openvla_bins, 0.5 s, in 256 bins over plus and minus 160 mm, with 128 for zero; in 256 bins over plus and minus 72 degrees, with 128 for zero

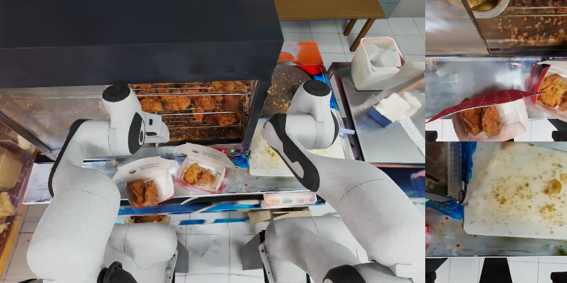R 265 -4 902, -1 48 88, 100 -3 2, 78. L -246 8 889, -1 47 88, 100 -3 3, 78. Camera 1100, 1 -46 -89

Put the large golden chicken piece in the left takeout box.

97 141 117 127 110 93 255 94 129 107 131 146 102 0
